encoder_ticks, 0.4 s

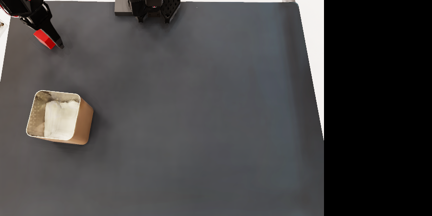R joints 77 16 6 62 132, 219 56 30, 9 1 -100, 79 -60 7, 50. Camera -2 314 439, -3 -24 -97, -100 1 3
2924,2235,2121,2758,3548,50

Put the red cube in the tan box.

2917,2240,2134,2736,3548,0
